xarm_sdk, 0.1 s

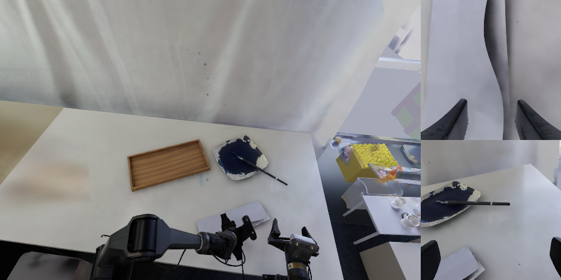R 179 -306 155, 96 -6 -28, -10 -98 -15, 100. L 172 -123 37, 42 -20 -88, -84 -45 -30, 42. Camera -81 -26 922, 63 4 -78, 10 -99 3
right.set_servo_cartesian([179.4, -306.0, 155.5, -152.0, -71.7, -32.8])
right.set_gripper_position(850)
left.set_servo_cartesian([172.5, -122.6, 36.7, -161.1, -21.0, -68.9])
left.set_gripper_position(355)

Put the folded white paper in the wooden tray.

right.set_servo_cartesian([179.4, -306.0, 155.5, -152.1, -71.7, -32.7])
left.set_servo_cartesian([171.7, -121.7, 35.8, -162.6, -21.0, -68.4])
left.set_gripper_position(359)
